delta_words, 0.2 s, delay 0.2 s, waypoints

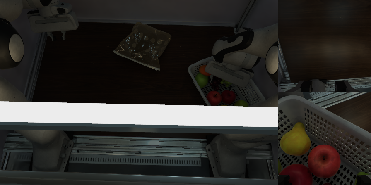R 414 1029 565, -19 89 -41, -88 3 48, 78. L -338 877 709, 11 88 -46, 99 -12 1, 27. Camera 1150, 2 89 45, 100 -2 0

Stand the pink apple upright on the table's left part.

R left 10 down 40 near 20 tipaway 1 tipleft 1 L left 1 tipaway 0 open 1
